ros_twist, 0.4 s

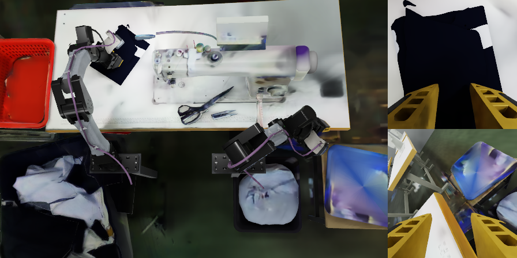R 100 -561 366, -10 -81 -58, -68 48 -55, 56. L 452 261 353, 31 -33 -89, -70 -71 2, 43. Camera -122 -200 1679, 19 9 -98, 1 -100 -9

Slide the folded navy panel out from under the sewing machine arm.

right_twist: {linear: {x: 0.056, y: 0.079, z: 0.085}, angular: {x: -0.15, y: 0.30, z: 0.37}}
right_gripper: {position: 0.056}
left_twist: {linear: {x: -0.001, y: -0.001, z: -0.041}, angular: {x: 0.00, y: 0.00, z: 0.00}}
left_gripper: {position: 0.042}
